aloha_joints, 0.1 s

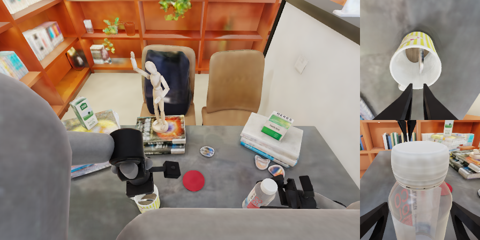R joints 45 64 11 -108 44 -38 -78, 280 -195 123, 15 98 -8, 99 -15 0, 73. L joints -52 64 -88 -134 19 65 -19, 287 167 143, 0 0 -100, -98 -18 0, 12. Torso joints 699. Base. Camera 65 60 675, 69 0 -72, 1 -100 1
[-0.900, 1.119, -1.534, -2.337, 0.339, 1.143, -0.337, 0.14, 0.780, 1.116, 0.200, -1.889, 0.767, -0.672, -1.355, 0.81, 0.699, 0.000, 0.000, 0.000]

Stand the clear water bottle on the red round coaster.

[-0.900, 1.118, -1.534, -2.337, 0.339, 1.143, -0.337, 0.13, 0.783, 1.121, 0.207, -1.894, 0.767, -0.672, -1.349, 0.69, 0.699, 0.000, 0.000, 0.000]
